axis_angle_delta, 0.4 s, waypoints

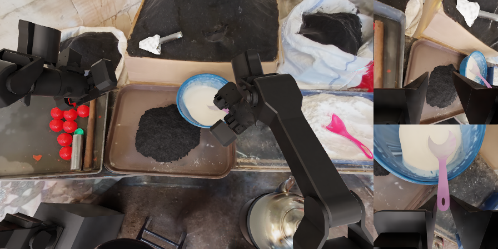R 440 -105 94, 23 1 -97, 81 -56 18, 16. L 396 261 155, 50 -29 -81, 35 -79 50, 40. Camera 176 -31 628, 36 11 -92, 29 -96 0

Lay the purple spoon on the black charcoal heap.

right position: -0.5 -0.8 6.9; rotation: 0.83 -0.55 -0.07 18.2; gripper: 0.0
left position: 0.0 0.0 0.0; gripper: 4.1
